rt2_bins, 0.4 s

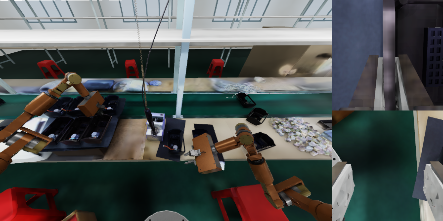R 433 -105 187, 4 67 -74, 100 1 6, 33. L 712 440 219, -4 -19 -98, -100 -1 4, 3. Base. Camera 208 -1 741, 73 0 -69, 0 -100 0

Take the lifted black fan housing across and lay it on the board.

0 138 46 108 129 127 128 153 130 128 112 128 128 128 255 128 128 128
